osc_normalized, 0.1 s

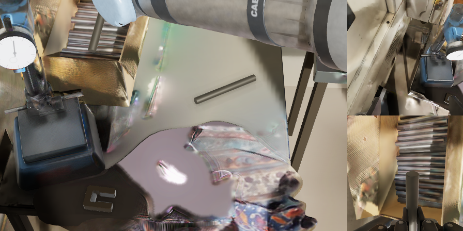R 641 -79 231, 29 32 -90, -31 -86 -40, 14. L 373 223 428, 47 -2 -88, 0 -100 2, 88. Camera -129 20 867, 60 -18 -78, -29 -96 0

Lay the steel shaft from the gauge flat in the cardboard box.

[0.091, 0.006, -0.020, -0.006, 0.128, -0.137, 1.00, 0.000, 0.000, 0.000, 0.000, 0.000, 0.000, -1.00]
